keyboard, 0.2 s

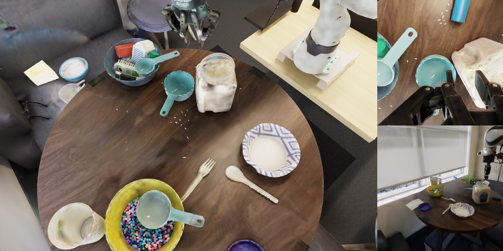R 8 449 476, 10 99 -3, 93 -10 -34, 32. Camera 626, -1 89 46, 100 1 0

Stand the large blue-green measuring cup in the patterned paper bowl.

> a25 f9 s13 q7 x1
